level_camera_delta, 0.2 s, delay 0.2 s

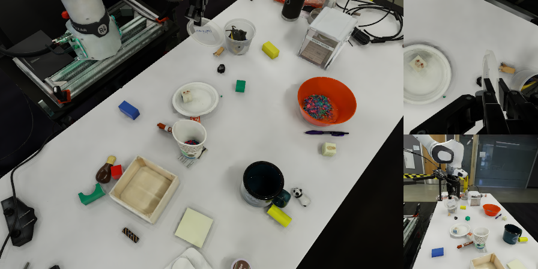R -14 539 655, -2 99 16, 36 -14 92, 10. Camera 764, -1 88 47, 100 1 0

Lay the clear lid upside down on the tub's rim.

R551506544561490482490
